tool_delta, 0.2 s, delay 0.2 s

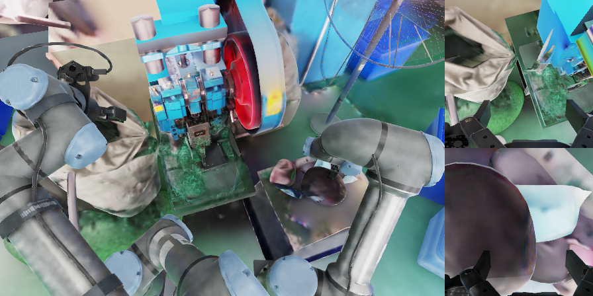R 524 1147 601, -1 100 0, 53 0 85, 88. L -326 590 473, 3 88 48, 100 -3 -1, 88. Camera 1053, 0 84 54, 100 0 0

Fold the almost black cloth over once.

R500500503500499499458
